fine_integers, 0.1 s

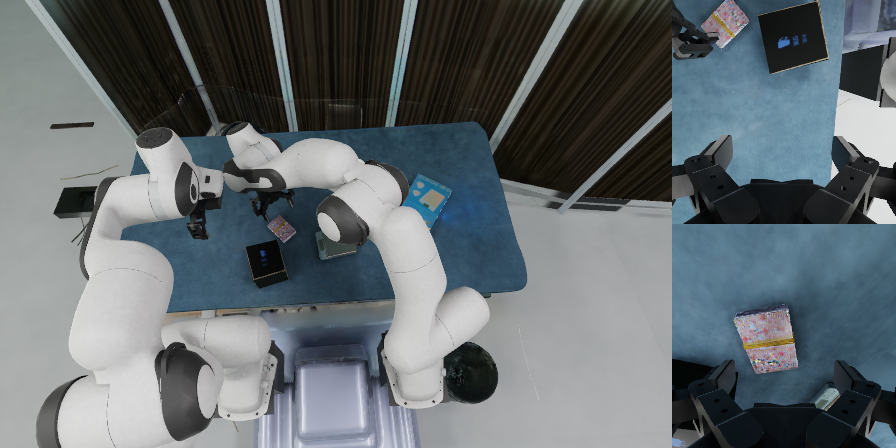R 471 144 75, -33 -23 -92, 53 -85 3, 85. L 326 304 296, -4 0 -100, -100 0 4, 85. Camera -165 -25 1181, 46 -2 -89, -6 -100 -1
47061,14428,7534,28370,7971,-5822,8499,32601,30419,29628,21984,-22032,-435,8498

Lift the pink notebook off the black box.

48184,16960,6136,27572,9764,-6032,8499,32606,30423,29625,21983,-22032,-438,8499
